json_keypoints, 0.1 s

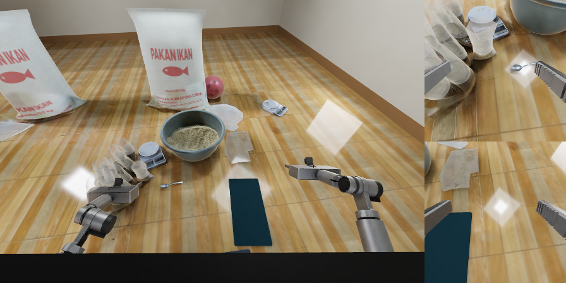R 654 -390 295, 73 2 -68, -1 -100 -4, 92. L 595 387 247, 75 0 -67, 1 -100 1, 92. Base. Head 0 45. Camera 141 -1 990, 70 1 -72, 0 -100 -1
{"right": {"points": [566.1, -392.3, 377.6, 654.1, -333.8, 297.8, 653.1, -445.7, 293.1]}, "left": {"points": [505.2, 386.1, 327.3, 595.4, 330.6, 248.0, 593.8, 442.6, 246.8]}, "base": [0.0, 0.0, 0.000], "head": [0.000, 0.781]}

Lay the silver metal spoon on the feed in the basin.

{"right": {"points": [566.2, -392.3, 377.6, 654.0, -333.8, 297.6, 652.9, -445.7, 293.0]}, "left": {"points": [505.2, 386.2, 327.3, 595.4, 330.6, 248.0, 593.9, 442.6, 246.8]}, "base": [8.8, 3.8, -0.015]}
